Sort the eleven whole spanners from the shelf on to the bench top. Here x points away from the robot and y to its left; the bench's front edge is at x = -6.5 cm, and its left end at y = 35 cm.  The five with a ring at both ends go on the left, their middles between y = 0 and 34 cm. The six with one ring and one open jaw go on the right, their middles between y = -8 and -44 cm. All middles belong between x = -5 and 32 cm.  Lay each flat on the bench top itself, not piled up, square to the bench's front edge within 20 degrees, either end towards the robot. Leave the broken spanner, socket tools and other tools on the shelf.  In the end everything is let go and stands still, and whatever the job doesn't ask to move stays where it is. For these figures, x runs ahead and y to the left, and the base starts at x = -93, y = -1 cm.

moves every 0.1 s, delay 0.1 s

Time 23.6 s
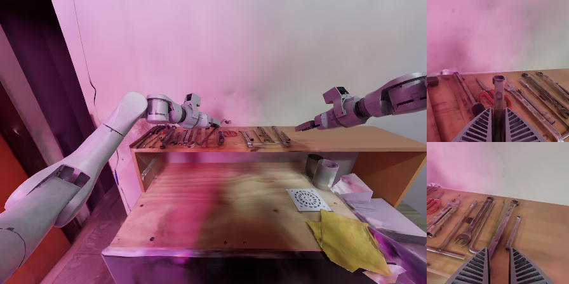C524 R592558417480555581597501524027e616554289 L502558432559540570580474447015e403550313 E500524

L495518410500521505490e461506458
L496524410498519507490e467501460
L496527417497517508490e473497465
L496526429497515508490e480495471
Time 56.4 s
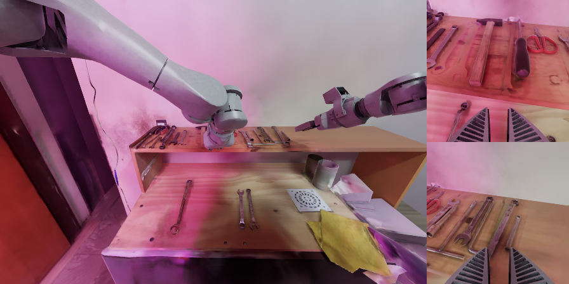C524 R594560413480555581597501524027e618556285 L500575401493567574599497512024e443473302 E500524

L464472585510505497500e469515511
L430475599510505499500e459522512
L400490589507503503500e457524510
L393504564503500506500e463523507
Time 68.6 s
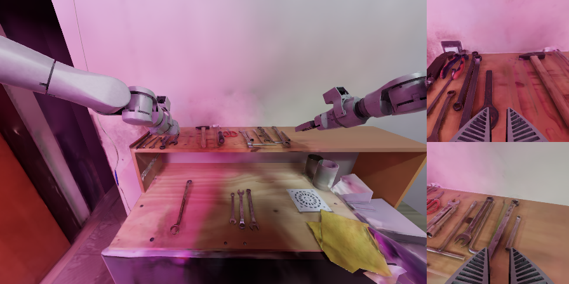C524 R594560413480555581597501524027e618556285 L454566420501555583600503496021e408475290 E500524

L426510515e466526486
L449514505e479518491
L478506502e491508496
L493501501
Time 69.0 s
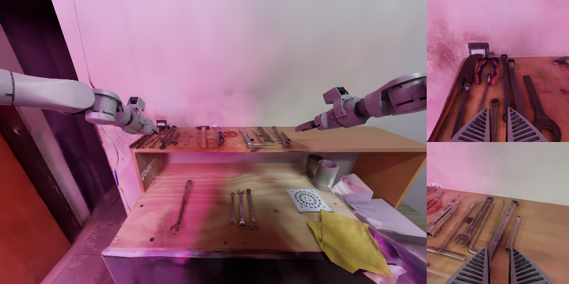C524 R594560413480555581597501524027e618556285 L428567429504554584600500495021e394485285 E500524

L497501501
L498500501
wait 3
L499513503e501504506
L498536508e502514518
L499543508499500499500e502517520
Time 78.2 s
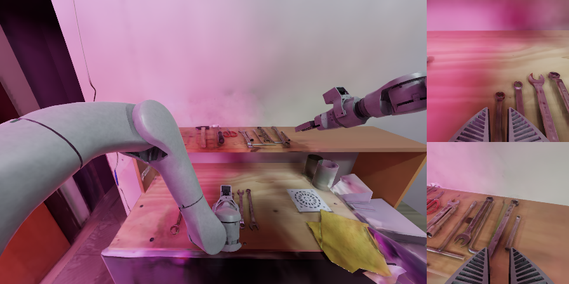C524 R594559413480555581597501524027e618556285 L511641389505559580600499494024e471519320 E500524

L487497499489496497500e456484510
L487490502489496496500e449483508
L487481505489496496500e442483504
L486471508491497495500e437483499
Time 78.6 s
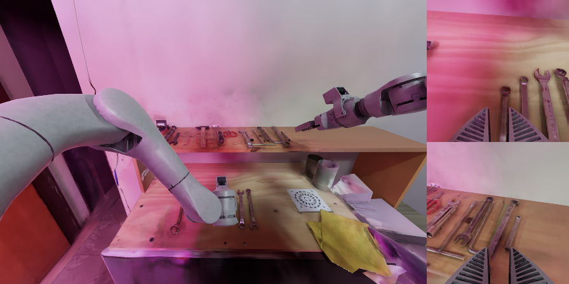C524 R594559413480555581597501524027e618556285 L508639389505571570600493499024e454513323 E500524

L483463512493499494500e433484493
L478454515494499494500e432485486
L472446518497499494500e432487479
L465442519500500495500e434490473
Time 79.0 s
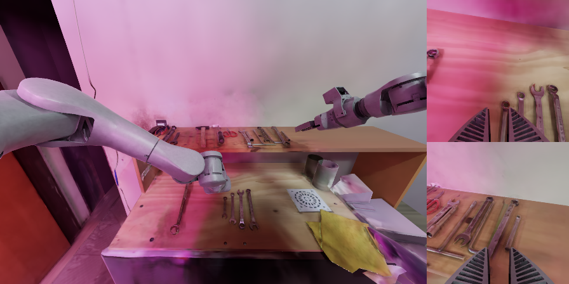C524 R594559413480555581597501524027e618556285 L504621393512577563599484501024e428507320 E500524

L459440518502500497500e439493468
L454440517503500498500e444495464
L450444514504500499500e450498462
L448449510505499500500e457500462
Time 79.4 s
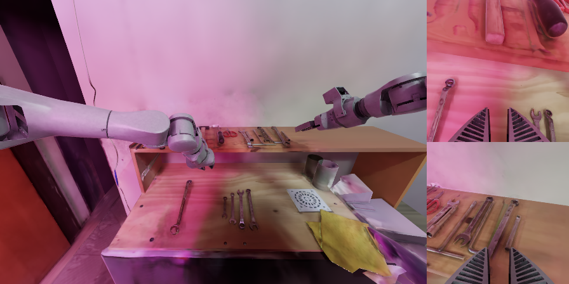C524 R594559413480555581597501524027e618556285 L490596401516574565598479499024e405503308 E500524

L452457506505499501500e466501465
L458466504504499502500e474502471
L467475502503499502500e482502478
L479486501e490502487
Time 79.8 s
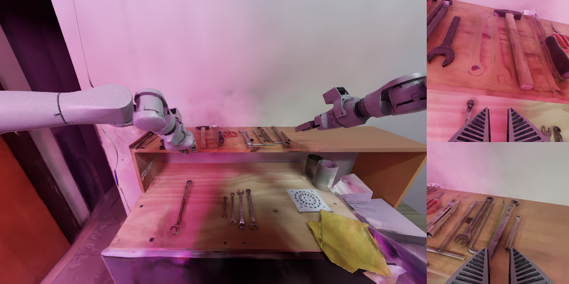C524 R594559413480555581597501524027e618556285 L473579404515570570598480498024e391504296 E500524

L491495500e496501495
L497500500
L498501500
L498501500
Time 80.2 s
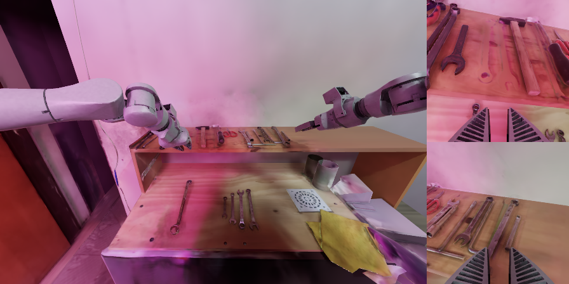C524 R594559413480555581597501524027e618556285 L469576404515569570598481498024e389504293 E500524

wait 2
L497497507502500501500e501502502
L492488527506501503500e502506506
L485479549510502505500e504512511
L475480560510502506500e505518515
L462489561508500507500e505524516
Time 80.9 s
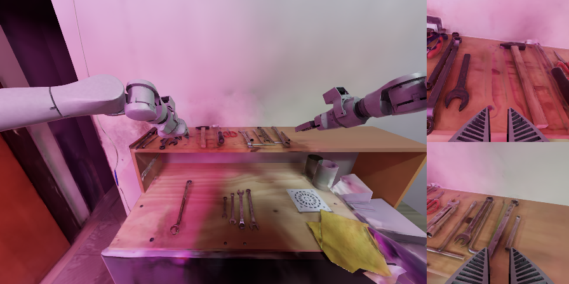C524 R594560413480555581597501524027e618556285 L466568415513562577599485495024e390506295 E500524

L450502555505498508500e505527515
L446516543502496508500e504527513
L451525529499496506500e504523510
L469523515497497503500e502516506
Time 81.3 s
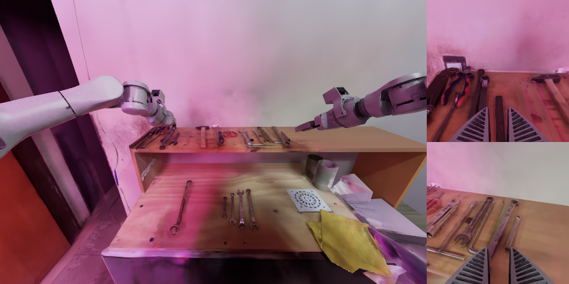C524 R594559413480555581597501524027e618556285 L444562441503553585600498497024e391515300 E500524

L488515504e502508504
L500507500
L501502500
hold
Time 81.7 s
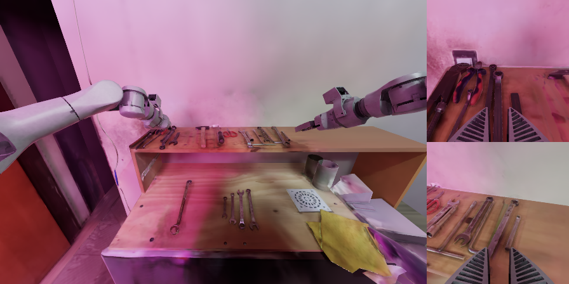C524 R594559413480555581597501524027e618556285 L439567443501555584600499499024e392519302 E500524

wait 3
L499512503e500504501
L499532507e502511504
L501539506e502514505
L502523502e501508502
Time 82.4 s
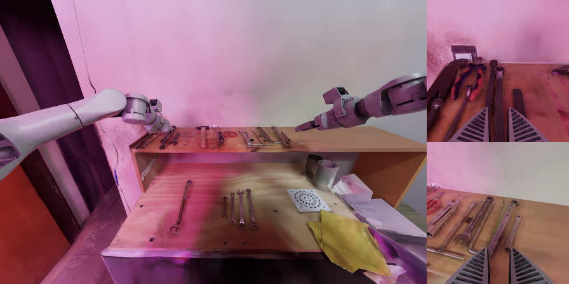C524 R594559413480555581597501524027e618556285 L439574445500555584600500500024e393521303 E500524

L502508501
L502501501
hold
hold
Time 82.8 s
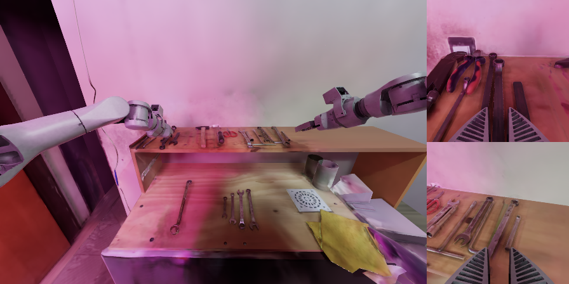C524 R594559413480555581597501524027e618556285 L439578446501555584600500500024e393523303 E500524

hold
L501501500500501500476
L501501500500501500476
L499500500500500500487
L499500500500500500487
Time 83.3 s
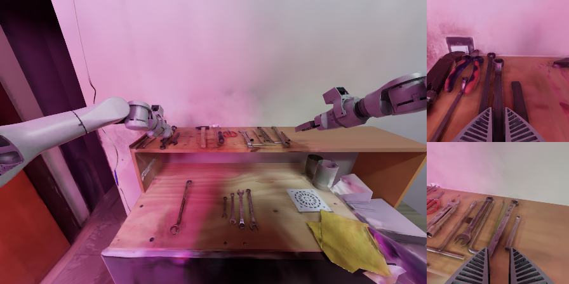C524 R594559413480555581597501524027e618556285 L440578446501555584600499499014e393523303 E500524

L499500500500500500487
L499494499
L499488498
L500484497
L501481498
L502481498
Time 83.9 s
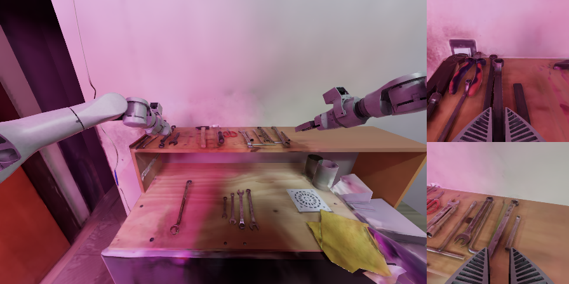C524 R594559413480555581597501524027e618556285 L438575445501555583600500499014e393521303 E500524

L503481498
L503481498
L503480498
L502486499
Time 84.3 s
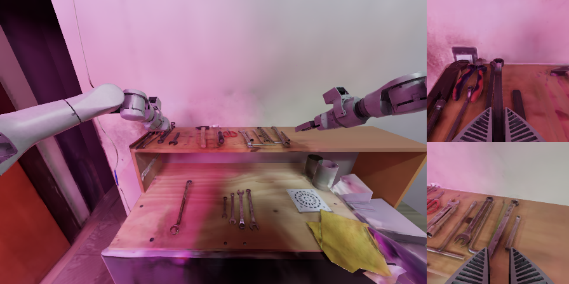C524 R594559413480555581597501524027e618556285 L438570444501556583600500499014e392519302 E500524

L502492500
L502496500
L502496500
L502496500
L502496500
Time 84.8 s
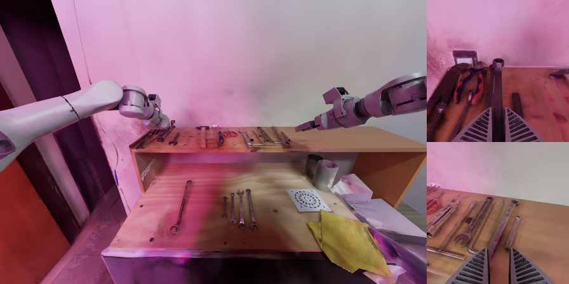C524 R594560413480555581597501524027e618556285 L439567444501555583600500499014e392518302 E500524

L502498500
hold
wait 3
L503501498500501499490e499501499
L510505493499504497490e495505495
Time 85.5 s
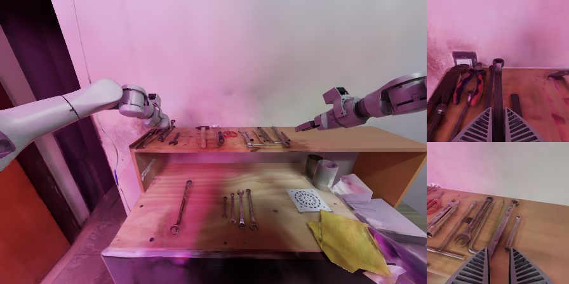C524 R594560413480555581597501524027e618556285 L439566444501555583600500499014e392518302 E500524

L517511485497508493490e490511490
L523517475496511491490e486516485
L526519466495513490490e483518479
L528519456494516490490e482518474
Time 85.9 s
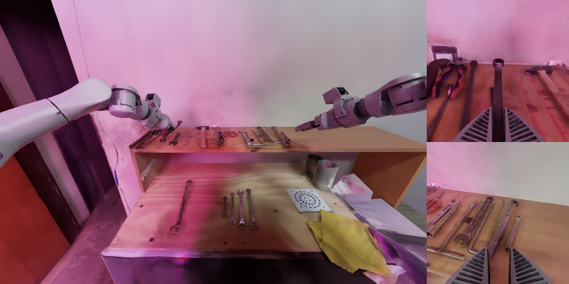C524 R594560413480555581597501524027e618556285 L446566438515555582599490488014e388521298 E500524

L527515447494517490490e481517469
L526514439494518491490e482514465
L525513432494518493490e484510463
L523513427494518495490e487505463
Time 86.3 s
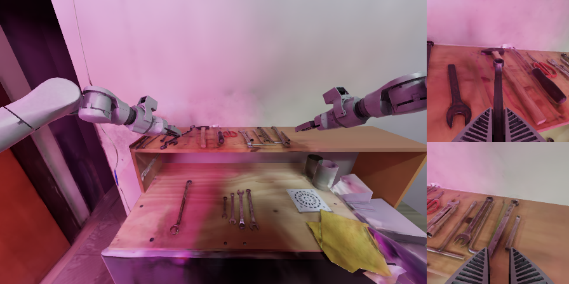C524 R594560413480555581597501524027e618556285 L461565415546555570589473462014e380527284 E500524

L522513424493518497490e490500465
L519515425492517499490e493496469
L517513431493515500490e495493473
L515513440493513501490e497493478
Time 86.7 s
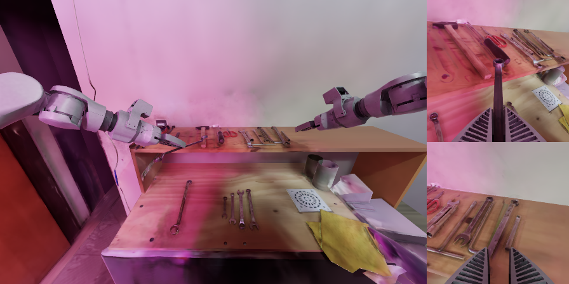C524 R594560413480555581597501524027e618556285 L470565385565556552575466443014e376527271 E500524

L511514452494510501490e499494485
L506507471497506501490e499496490
L502510487497502501490e500498497
L501504496
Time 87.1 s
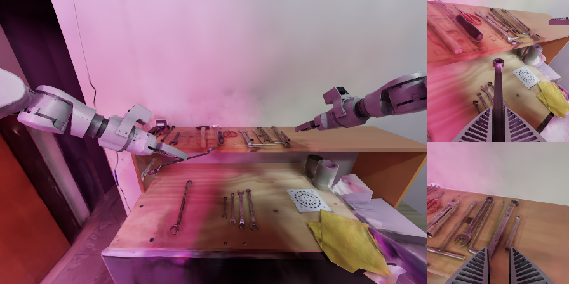C524 R594560413480555581597501524027e618556285 L473568369569560541568464436014e375525265 E500524

hold
hold
L500502499
L500502499
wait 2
L497512504500499502490e500504502
L490541513501496508490e500513506
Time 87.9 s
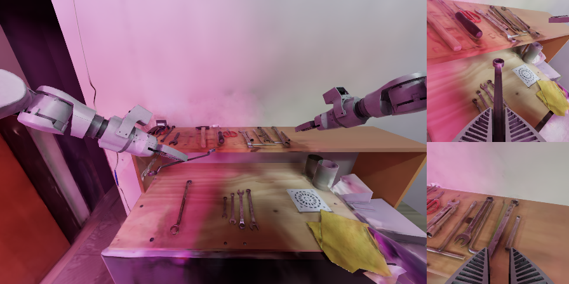C524 R594560413480555581597501524027e618556285 L474569368569560540568464437014e375525265 E500524

L480573525504493516490e500526509
L475592527507491520490e501538509
L473592525510489521490e502547504
L472584517511488520490e503552498
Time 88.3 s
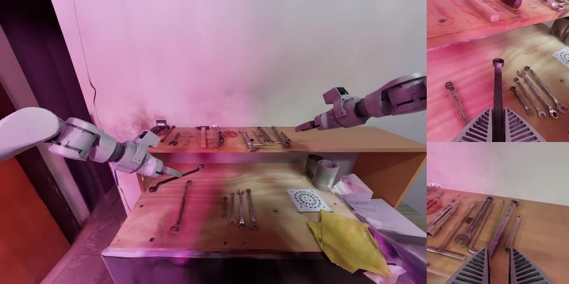C524 R594560413480555581597501524027e618556285 L463598380546570554582489444014e376536268 E500524

L473562510512488516490e504551490
L476541504512488512490e505545484
L481527497510489508490e504535483
L489513496507493504490e503522487
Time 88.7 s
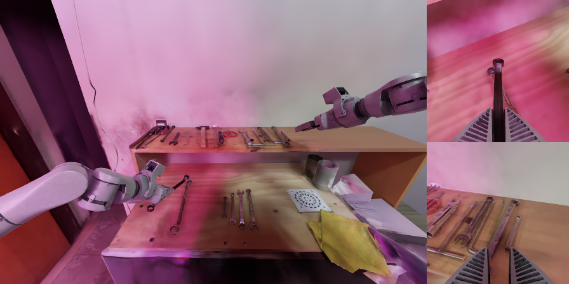C524 R594560413480555581597501524027e618556285 L450619386518565573590519461014e377554265 E500524

L496506497502497501490e501509494
L498501500
L499499501
hold
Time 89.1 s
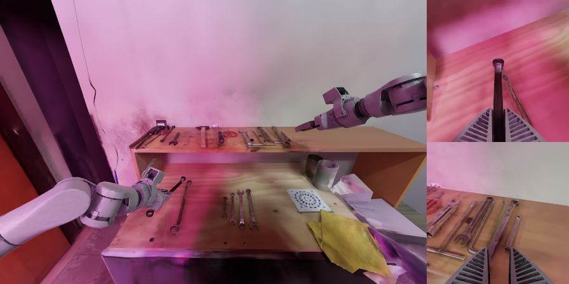C524 R594560413480555581597501524027e618556285 L448622385514563576591522465014e377558262 E500524

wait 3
L498505506501497498490e502509499
L495522517503490491490e510530497
L491542525505482485490e520552491
L493561517504479483490e529562486
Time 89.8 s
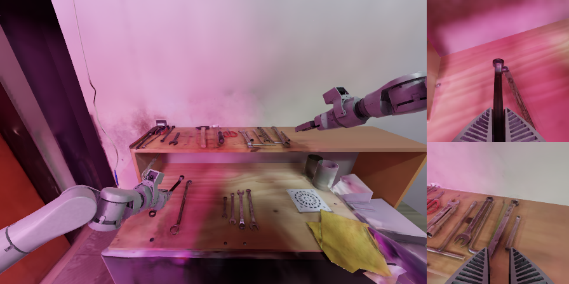C524 R594560413480555581597501524027e618556285 L447627390511559580595516475014e380566261 E500524

L499562506503481485490e532556484
L502544499502488490490e524537487
L501519498501495495490e511516493
L500505499
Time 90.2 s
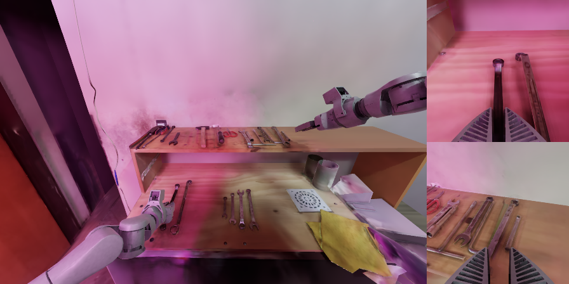C524 R594560413480555581597501524027e618556285 L446646393503555584600500496014e390584257 E500524

hold
hold
hold
hold
L499501500
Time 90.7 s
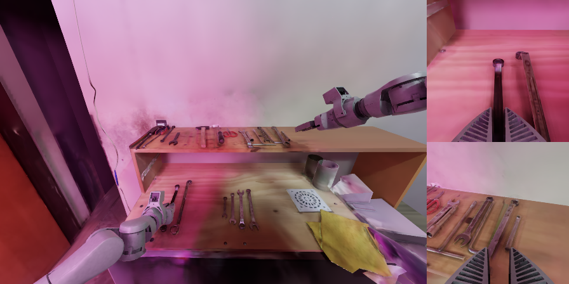C524 R594560413480555581597501524027e618556285 L446647393503555584600499497014e390585256 E500524

L500502500
L500501500500500500514
L501501500499500500510
L501501500499500500508
hold
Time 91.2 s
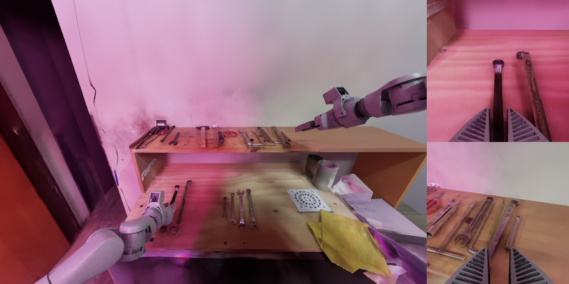C524 R594560413480555581597501524027e618556285 L446647393503555584600500497022e390585256 E500524

hold
hold
L500495498
L500489497
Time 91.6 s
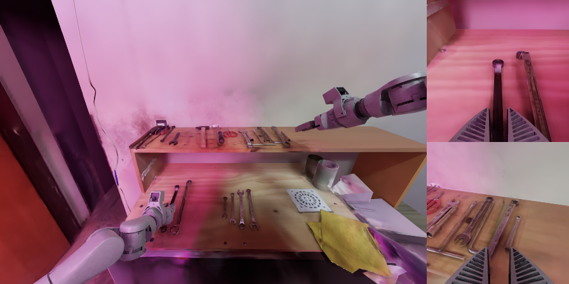C524 R594560413480555581597501524027e618556285 L446647393503555583600499497022e390585256 E500524

L500484497
L500485496
L500485496
L500486496
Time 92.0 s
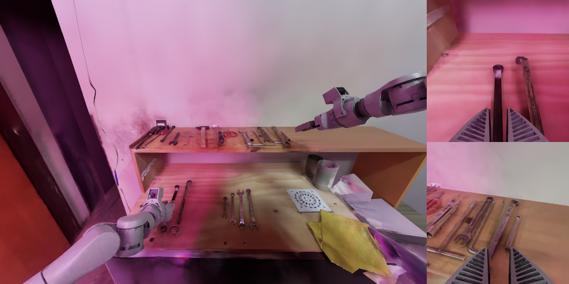C524 R594560413480555581597501524027e618556285 L446642392503555583600499497022e389584256 E500524

L500492498
L500498499e502503497
Le502503497
hold
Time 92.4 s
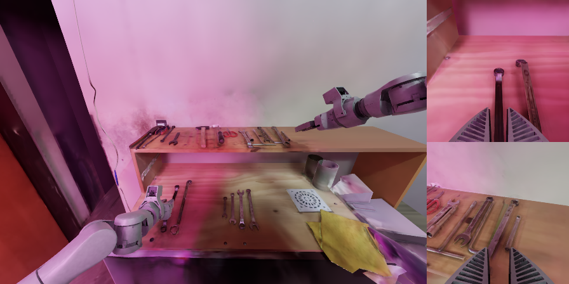C524 R594560413480555581597501524027e618556285 L445640391503555583600499497022e389584255 E500524

L501498500
L501498500
hold
hold
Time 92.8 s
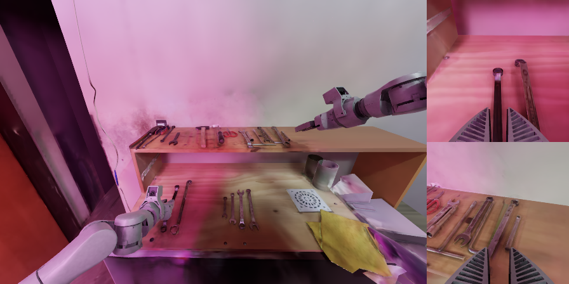C524 R594560413480555581597501524027e618556285 L446639391503555583600499497022e389584255 E500524

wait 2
L498485507502500501500e499498505
L495448524504500501500e497492518
L494401537507501502500e495484533
L496363538512504505500e493477540
L499352527515506507500e493473539
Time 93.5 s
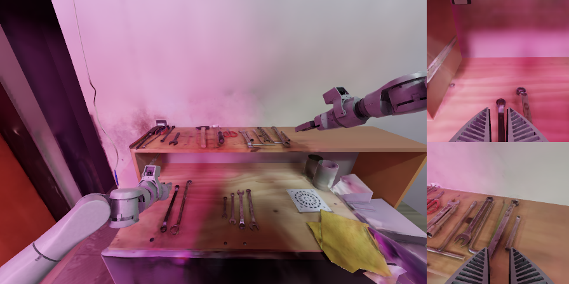C524 R594560413480555581597501524027e618556285 L444613400503550586600501496022e388580263 E500524

L500369512515506509500e494474532
L501412503511504507500e496481521
L501461501505502503500e498491510
L500490501
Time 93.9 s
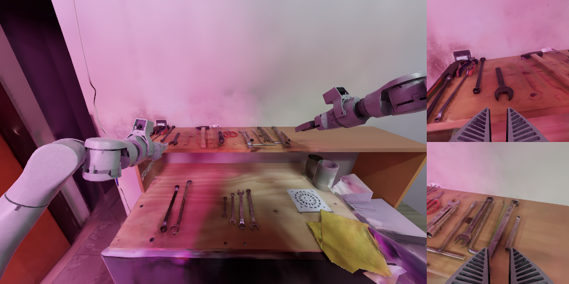C524 R594560413480555581597501524027e618556285 L444570405505536593599511490022e386572273 E500524

hold
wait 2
L499499503e501499503
L495498513499499499500e503499509
L489498526499498498500e506498517
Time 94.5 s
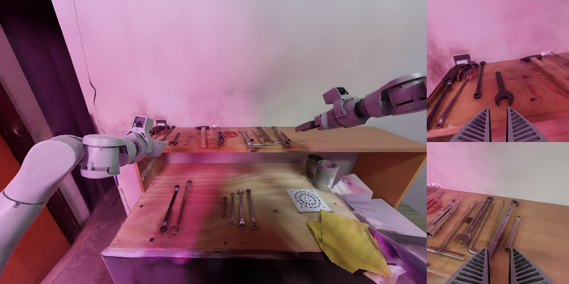C524 R594560413480555581597501524027e618556285 L444569406505536593599512490022e386571275 E500524

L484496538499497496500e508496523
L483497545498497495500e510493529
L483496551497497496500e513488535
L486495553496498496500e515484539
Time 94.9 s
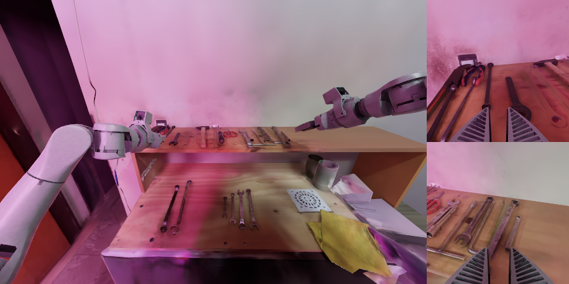C524 R594560413480555581597501524027e618556285 L438569421504538592600507493022e390569284 E500524

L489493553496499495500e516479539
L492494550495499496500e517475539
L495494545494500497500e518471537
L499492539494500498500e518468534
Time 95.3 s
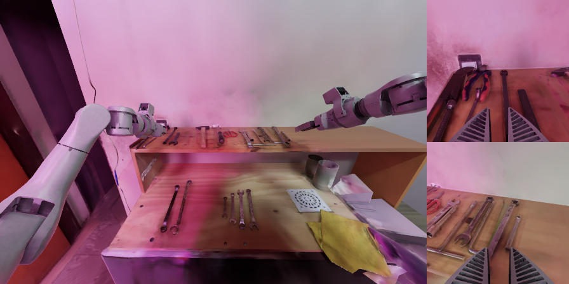C524 R594560413480555581597501524027e618556285 L434570442504545589600502494022e397561299 E500524

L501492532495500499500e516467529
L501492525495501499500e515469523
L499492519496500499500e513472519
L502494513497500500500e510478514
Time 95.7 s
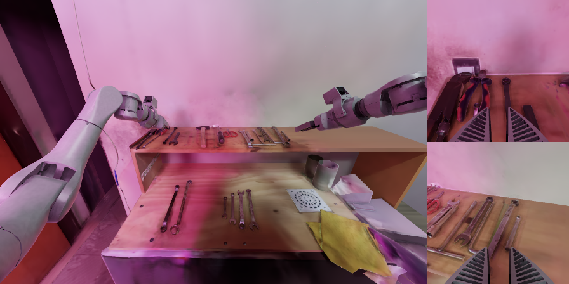C524 R594560413480555581597501524027e618556285 L434569453505552585600500494022e402550309 E500524

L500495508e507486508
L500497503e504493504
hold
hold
